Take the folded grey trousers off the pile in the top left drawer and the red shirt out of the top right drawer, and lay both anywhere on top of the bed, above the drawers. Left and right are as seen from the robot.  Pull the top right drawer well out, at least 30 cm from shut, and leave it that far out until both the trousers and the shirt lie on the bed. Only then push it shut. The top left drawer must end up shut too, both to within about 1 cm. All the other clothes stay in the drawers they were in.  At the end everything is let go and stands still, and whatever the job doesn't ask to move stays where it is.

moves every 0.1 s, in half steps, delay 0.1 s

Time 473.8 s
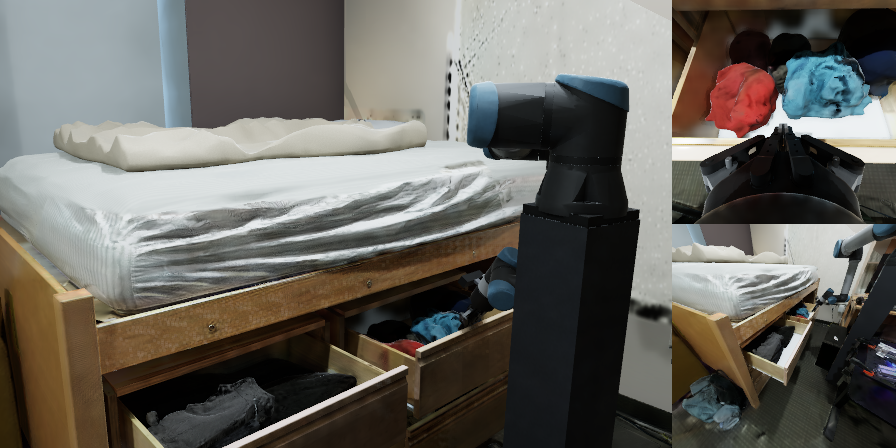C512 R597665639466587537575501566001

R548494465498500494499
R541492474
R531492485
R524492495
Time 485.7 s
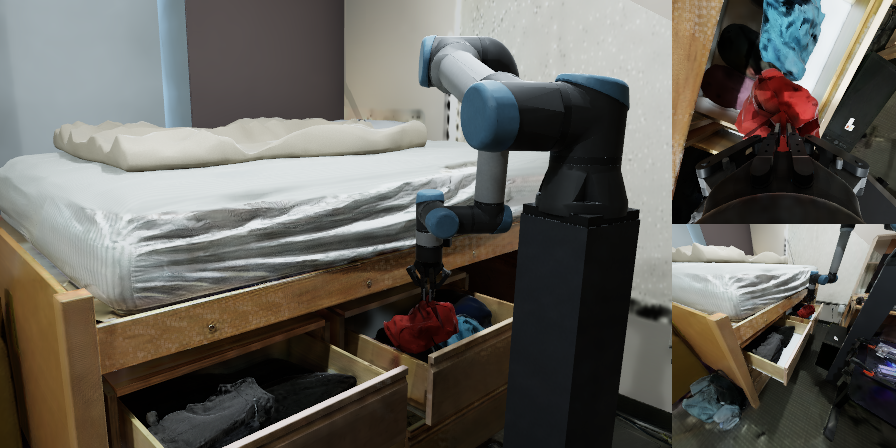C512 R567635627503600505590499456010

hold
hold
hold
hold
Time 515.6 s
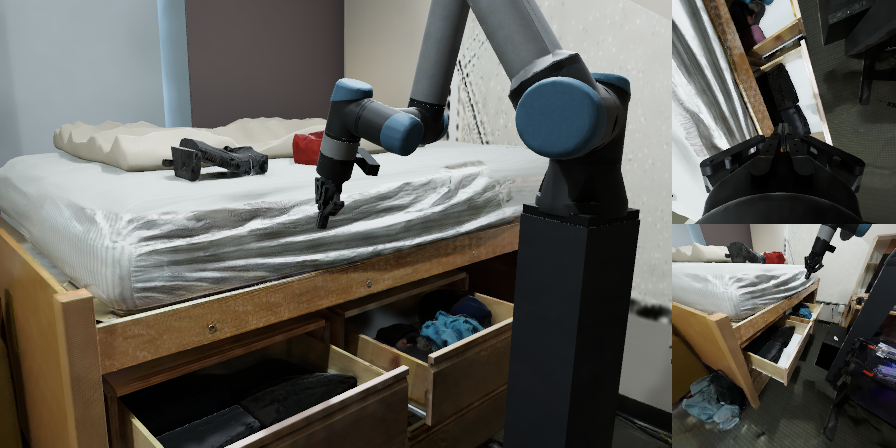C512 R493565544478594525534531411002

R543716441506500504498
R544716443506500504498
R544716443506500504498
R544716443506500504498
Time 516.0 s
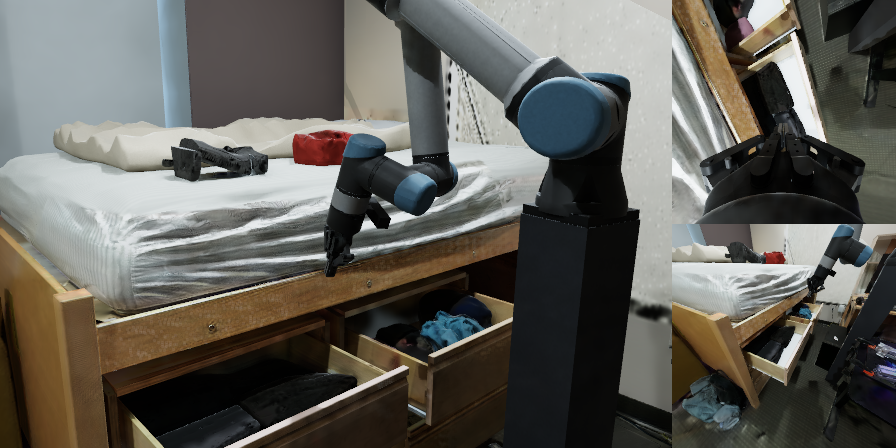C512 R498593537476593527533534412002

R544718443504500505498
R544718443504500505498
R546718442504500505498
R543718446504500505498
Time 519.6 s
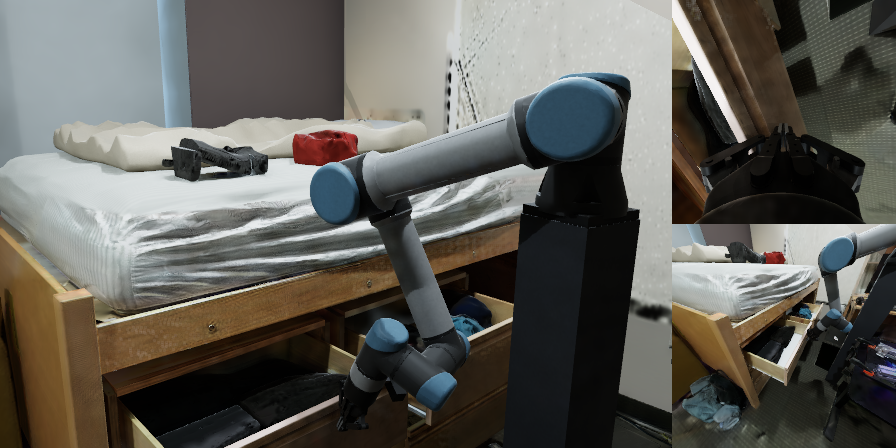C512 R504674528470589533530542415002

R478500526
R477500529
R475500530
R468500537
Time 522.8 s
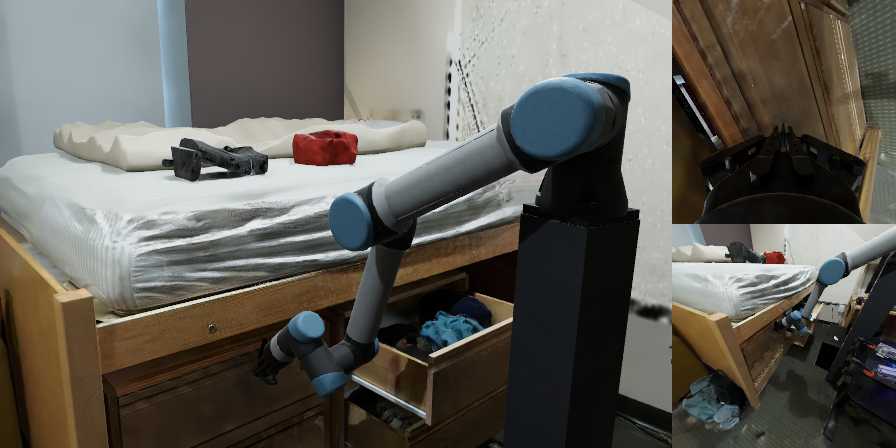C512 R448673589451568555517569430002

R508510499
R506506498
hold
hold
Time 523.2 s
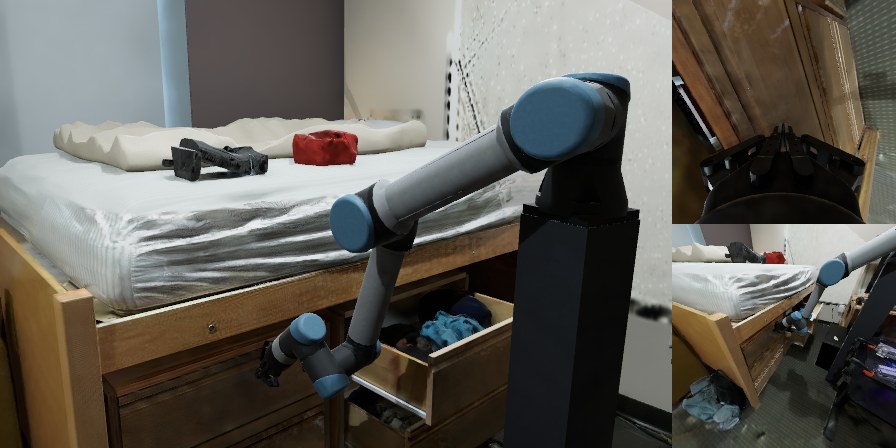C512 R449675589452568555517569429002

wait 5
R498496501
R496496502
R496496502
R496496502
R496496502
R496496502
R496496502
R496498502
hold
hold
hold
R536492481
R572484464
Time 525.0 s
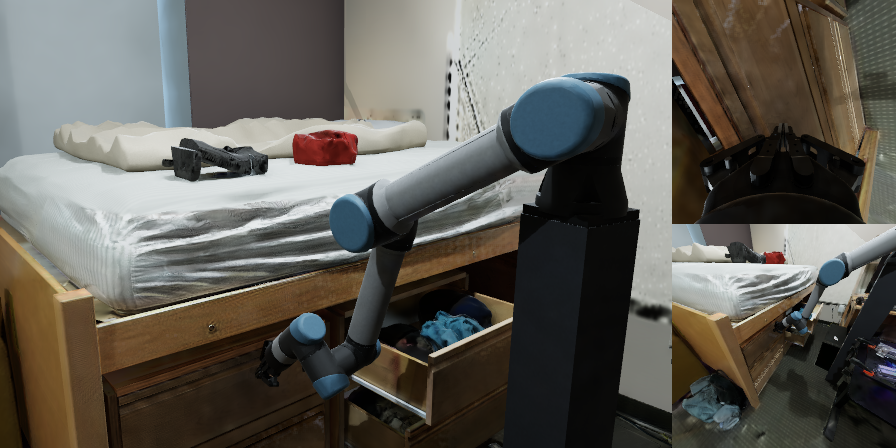C512 R449675589452568555517569429002

R620470455497500497498
R657458455493500494498
R681444478487500488498
R695432500483500485498
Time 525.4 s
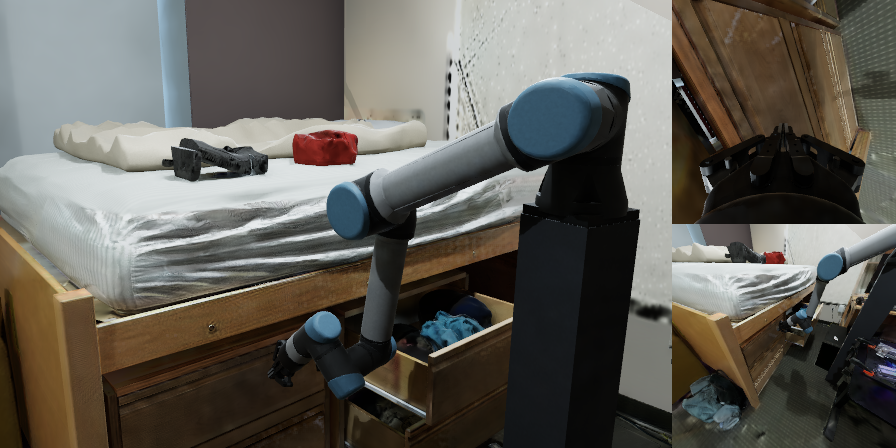C512 R461672585452569554518568429002

R700424524479500480498
R702420539476500479498
R701418547474500478498
R701418552473500476498
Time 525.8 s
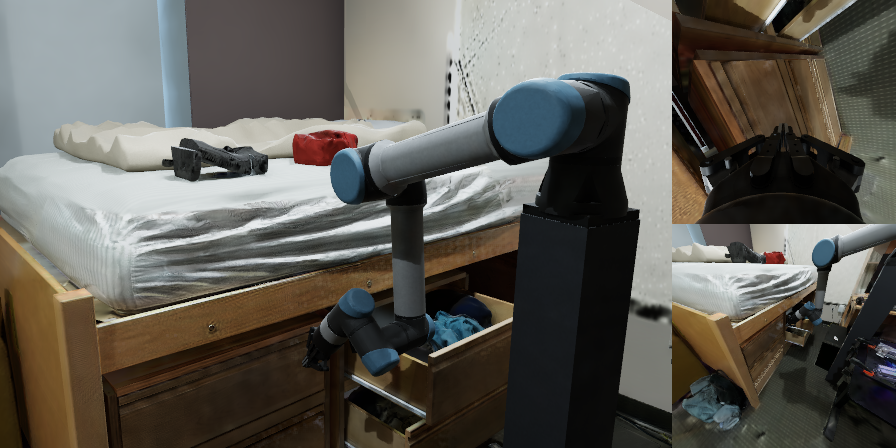C512 R484664587458577548523560424002

R702422551474500478498
R706426550474500478498
R710436544477500481498
R713444540481500484498
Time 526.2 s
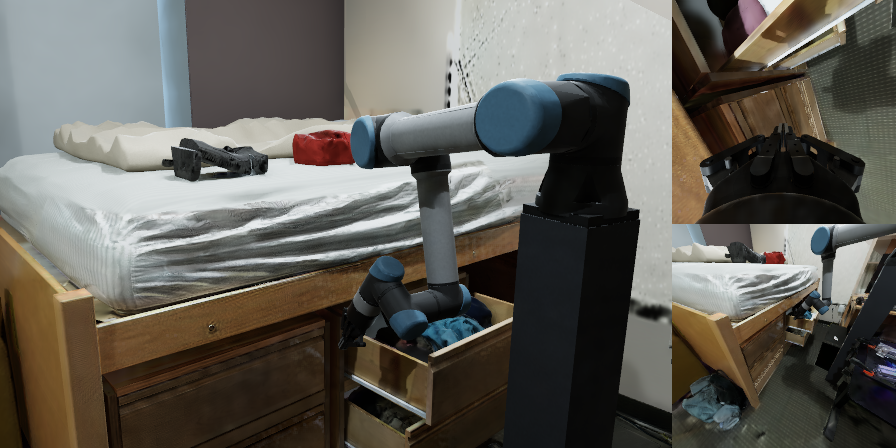C512 R508654593466585539528549418002

R716456532484500487498
R719464527487500490498
R719476518491500495498
R720484514494500496498
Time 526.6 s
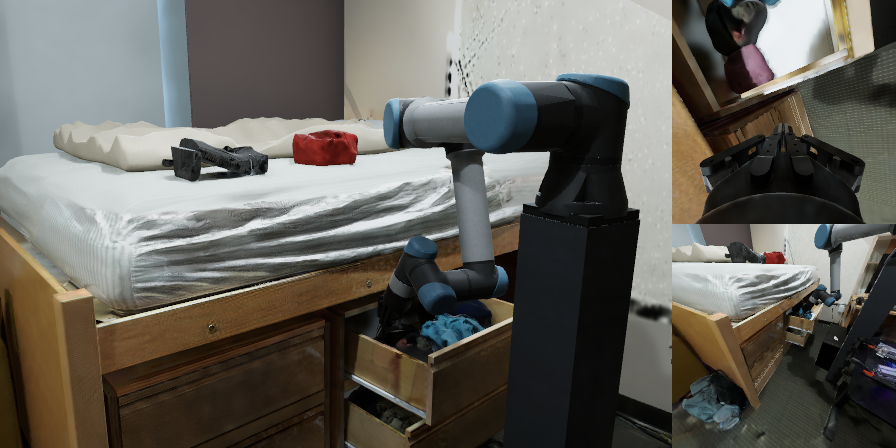C512 R534649598471590533531542415002

R720490509
R719494508
R720498505
R721500500
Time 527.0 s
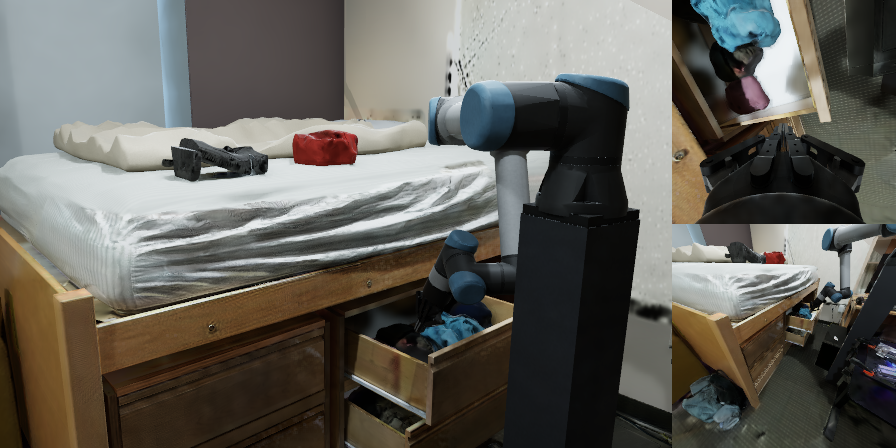C512 R560647601472591532532540414002

R720506499
R716512496
R690550494499502503498
R662586494502502504498
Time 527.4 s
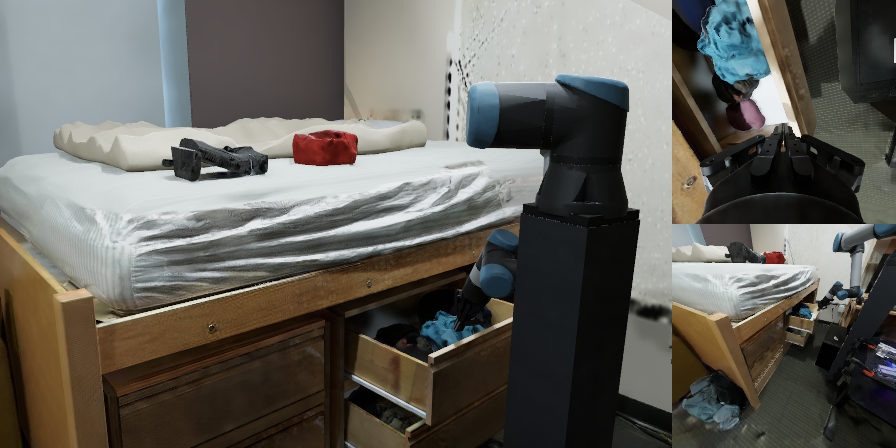C512 R590648602472591532532540414002

R612628493502502506498
R571660493505500507498
R525650507502500506498
R489630522
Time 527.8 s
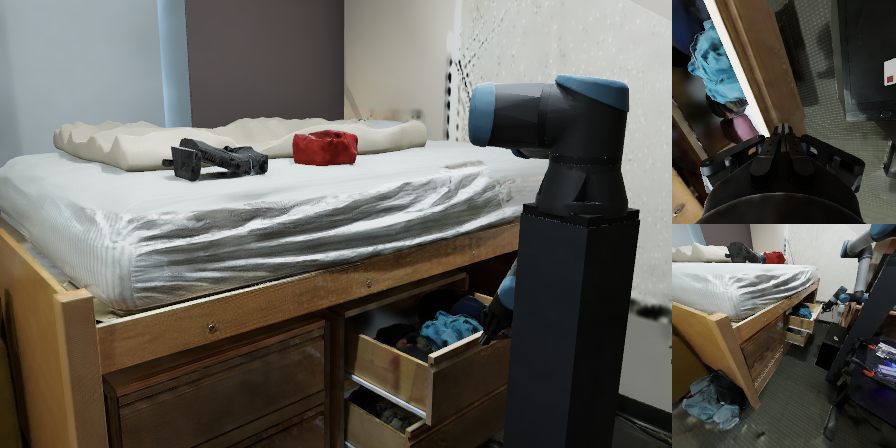C512 R603660603471590533531541415002

R480590519
R477558514
R483534505
R488520496
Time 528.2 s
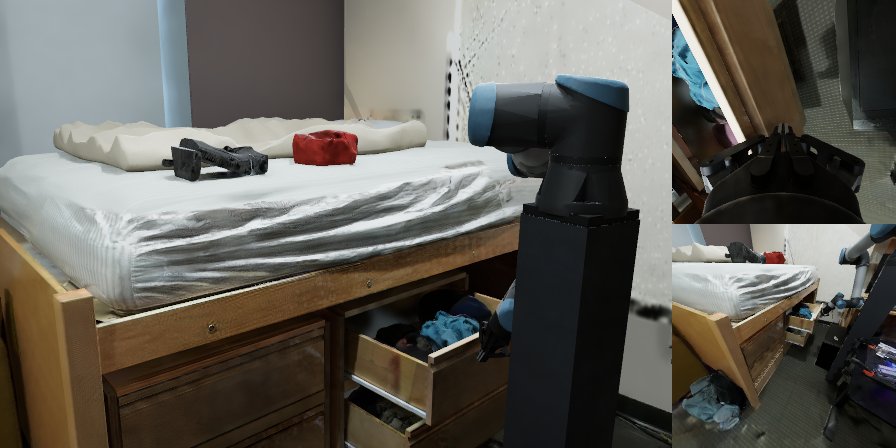C512 R602672606470589534531543415002

R493512492
R494508490
R496506491
R497504493
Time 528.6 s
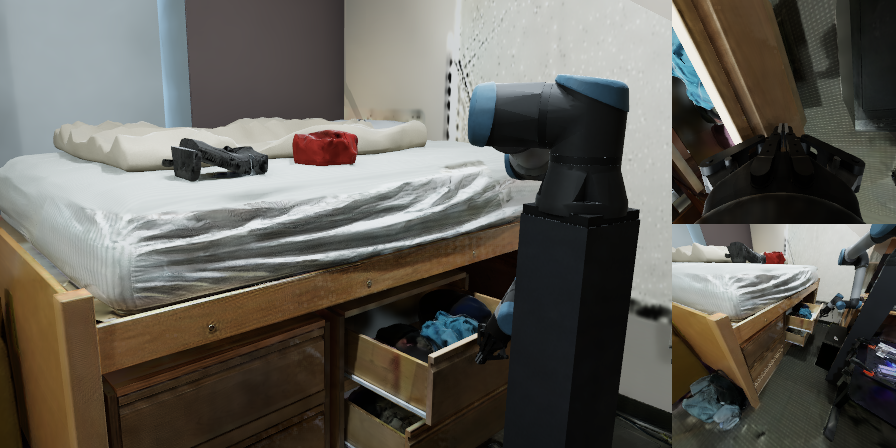C512 R601673606470589534531542415002

R498502494
hold
hold
hold
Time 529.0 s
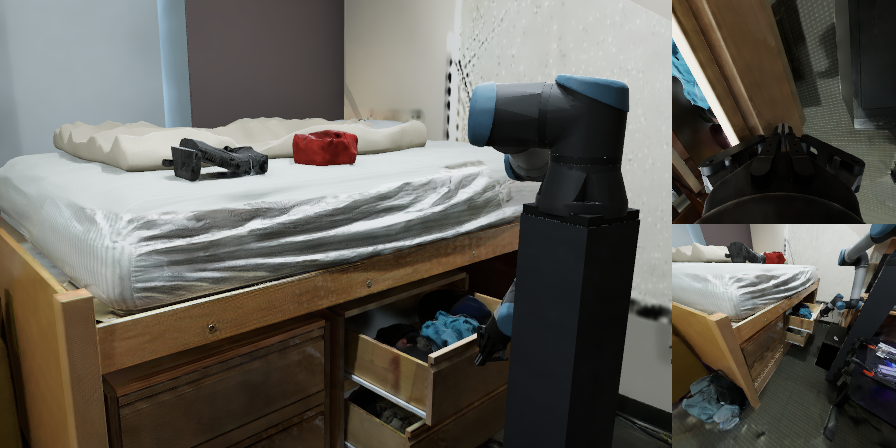C512 R600674605470589533531542415002

hold
R497498508
R491498515
R485498521
R483498527
R481498532
R481496534
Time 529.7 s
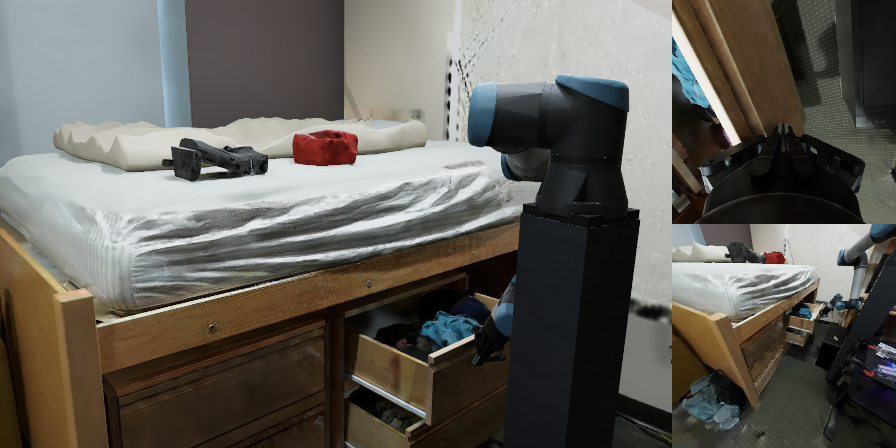C512 R598674606470589533531542414002

R478496537
R477496540
R470494547
R464494554
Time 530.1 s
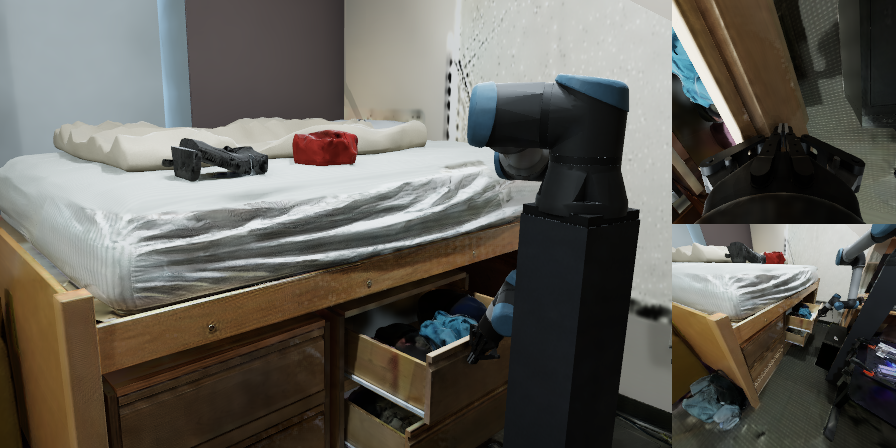C512 R595674610470590533531542414002

R454494566
R443494577
R429494592
R419494604
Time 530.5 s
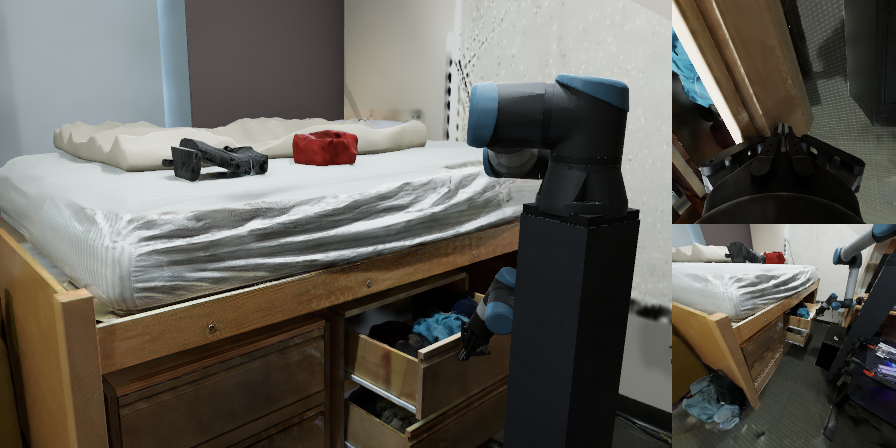C512 R589675616470590533531541414002

R406494618508500503498
R395494629512500508498
R387494637519500514498
R382496639523500519498
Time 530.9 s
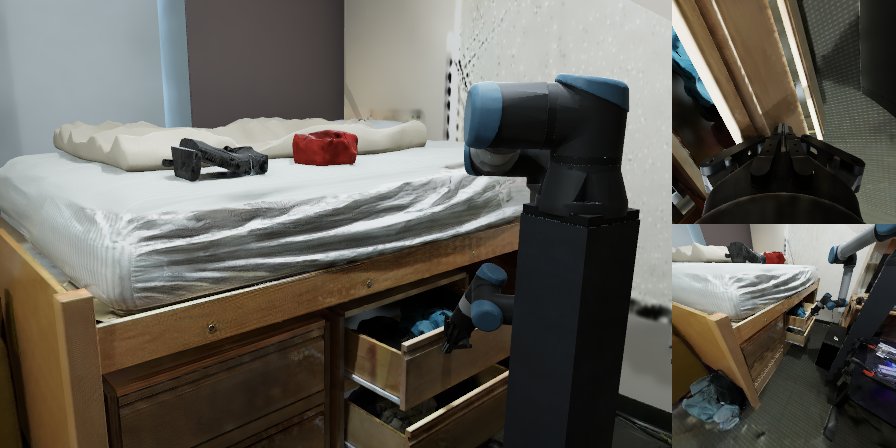C512 R578675630468588535530544415002

R379498638526500522498
R377498637528500525498
R381498631528500525498
R385498627527500524498
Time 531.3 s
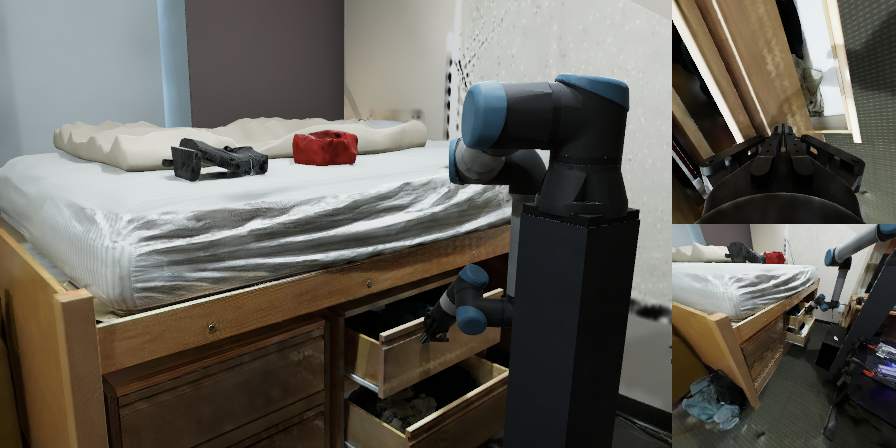C512 R566675644462582543526554420002

R394498615522498521498
R401500606518498518498
R412500592514498514498
R421500582511500511498
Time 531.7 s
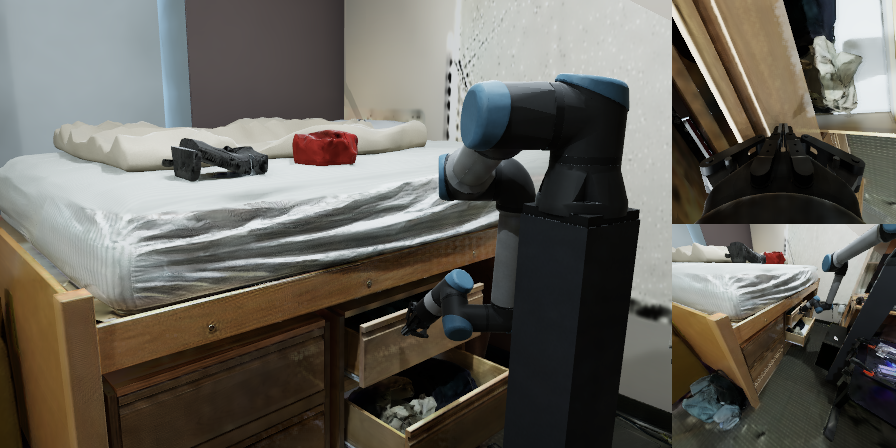C512 R554675659455573551520564426002

R433498568507500508498
R444498558507500506498
R456498546504500505498
R465500536
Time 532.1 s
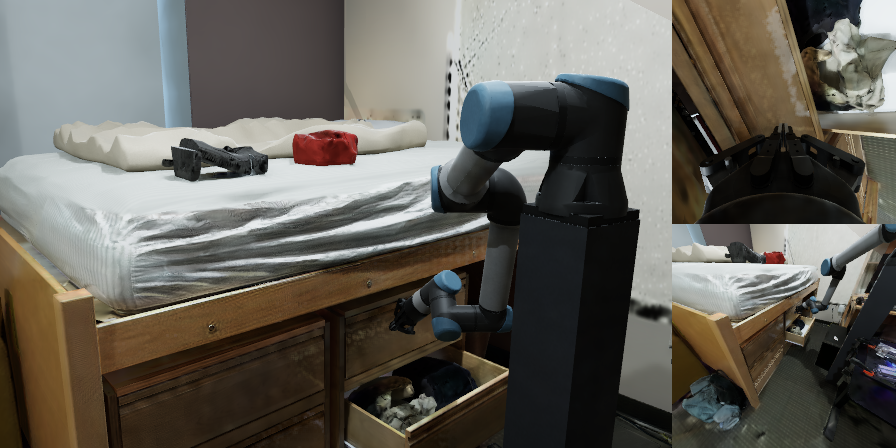C512 R545675668452569554518568429002

R476500525
R485500515
R490500508
R493500505
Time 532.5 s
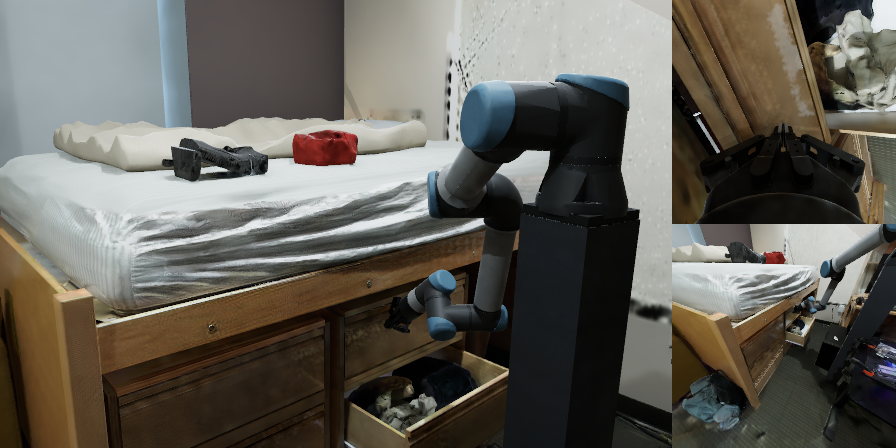C512 R542675671452569554517568429002

R496500502
hold
hold
hold
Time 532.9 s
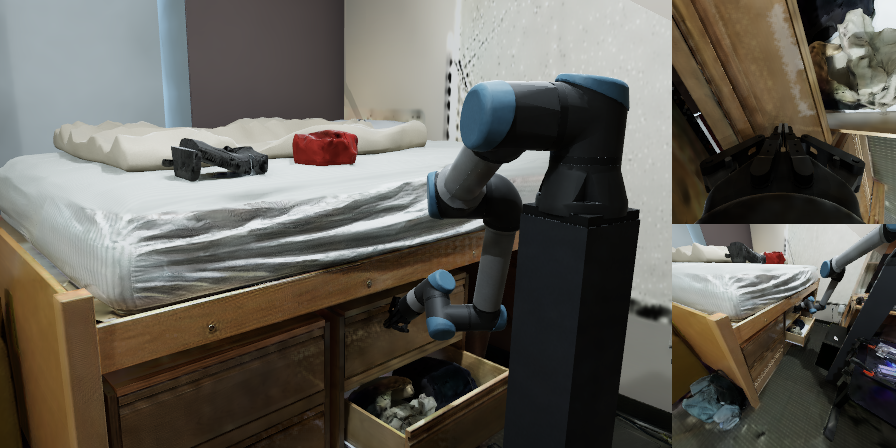C512 R542675671452569554517568429002

R527496470
R554492441
R583466408496500495525
R607440387494500492525
R617410379488500487540
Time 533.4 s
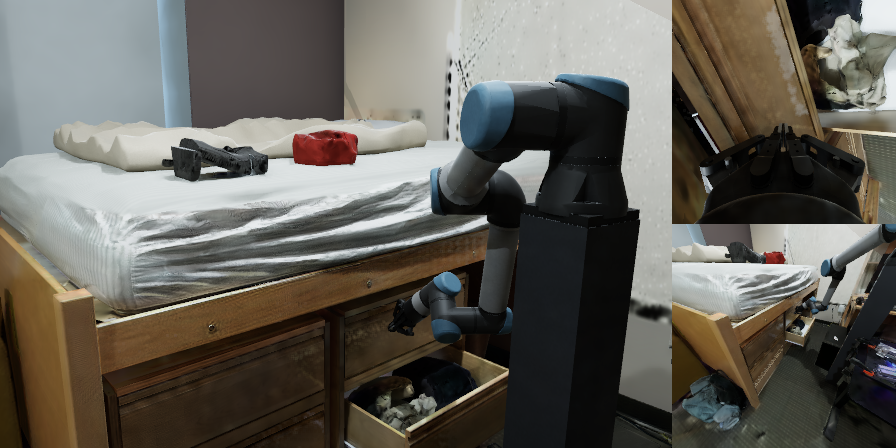C512 R547675664452570553518567428002

R622386375485500485540
R611382385485500485540
R601384398485500485540
R574410428489500489540
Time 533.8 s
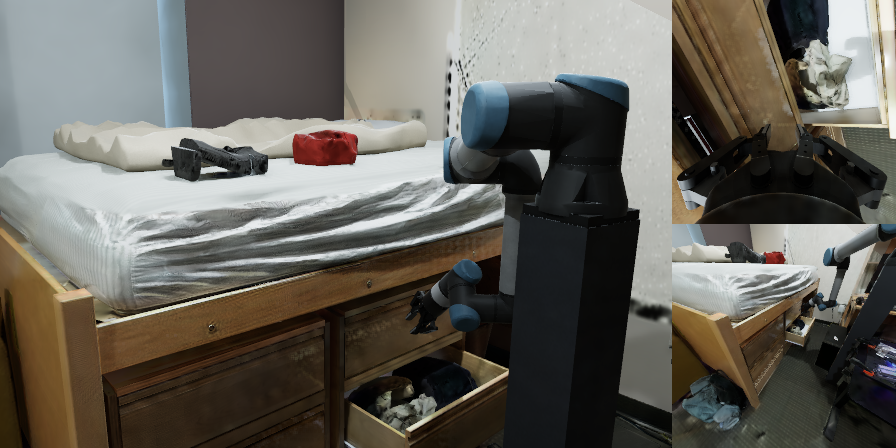C512 R560664649456575549522561424041

R549436456495500493540
R530460479498500496531
R517474495499500498519
R512484502502500499506
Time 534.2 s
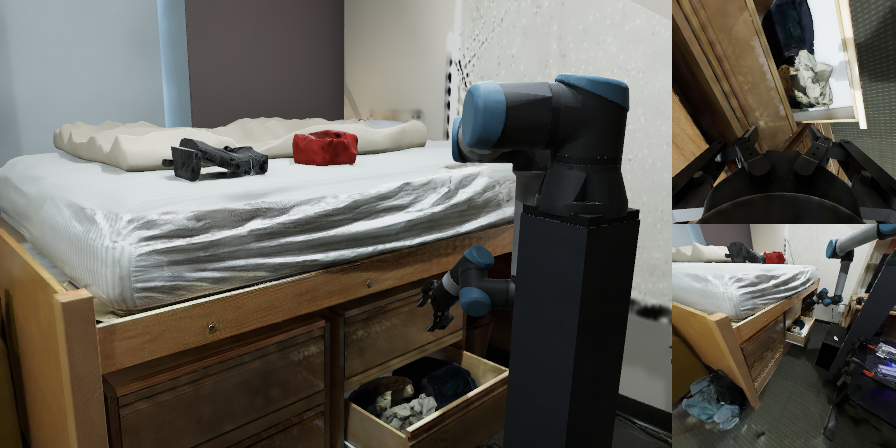C512 R567656641459579545524558422082

R507486506
R505490507
R503492507
R502496506
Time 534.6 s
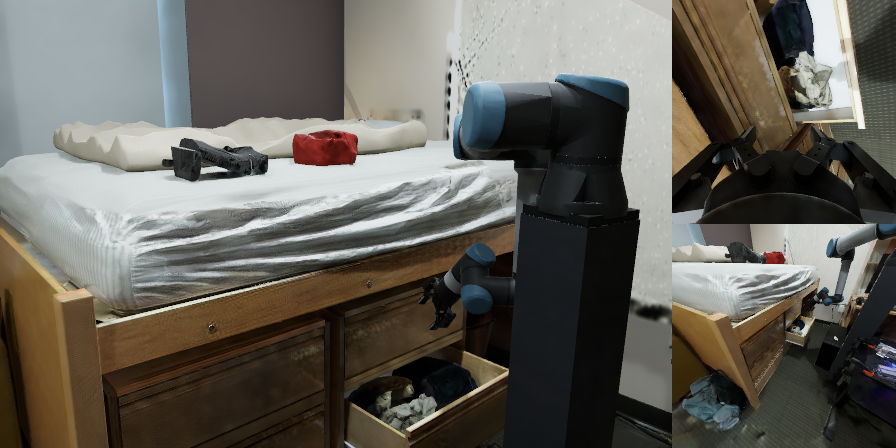C512 R568655642459579546524558422085

hold
hold
hold
hold
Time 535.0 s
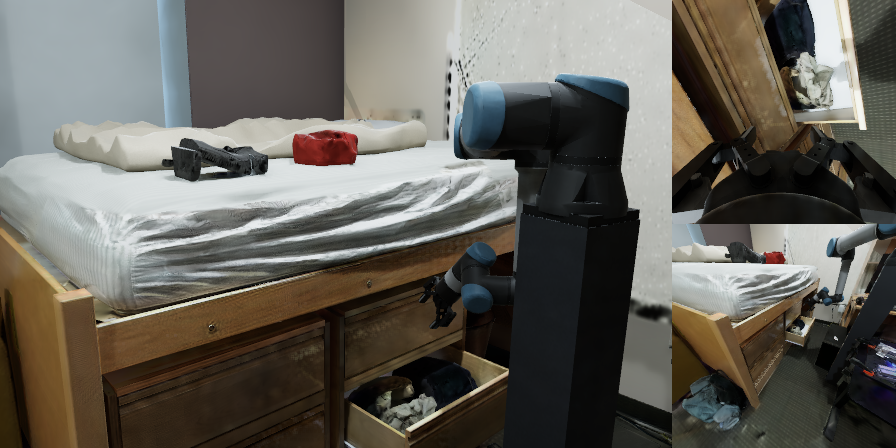C512 R568654642459578546524558422085

hold
R497502499
R498504496
R498504496
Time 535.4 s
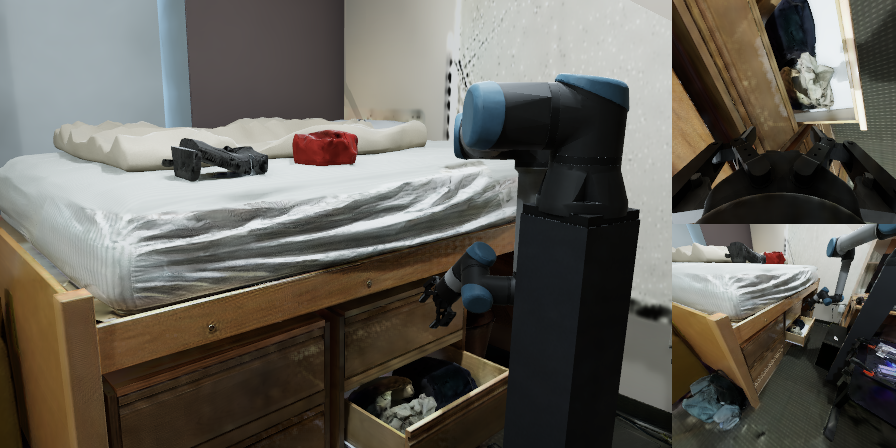C512 R568654643459578547524559423085

R498504494
R498504494
R498504494
R498502496
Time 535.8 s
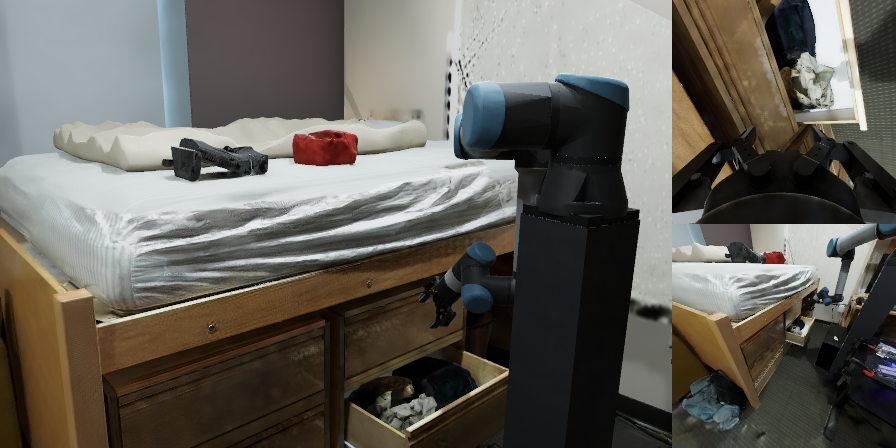C512 R568655642459578546524558422085

hold
hold
hold
hold
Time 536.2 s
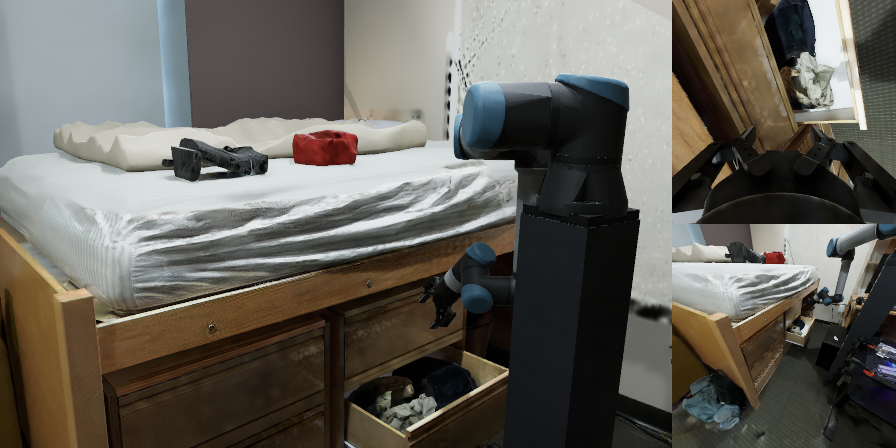C512 R568655642459578546524558422085

done
